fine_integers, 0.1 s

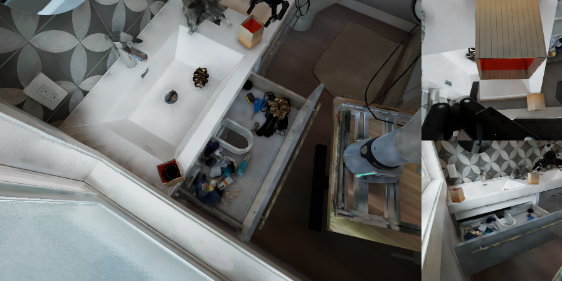R 544 -379 108, 42 62 -66, -83 56 1, 88. Camera 554 326 751, 7 -29 -95, -97 -23 -1
54413,-37903,10846,-10950,20798,5054,8760

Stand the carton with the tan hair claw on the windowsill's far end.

54919,-38974,9836,-11159,20695,5013,8755
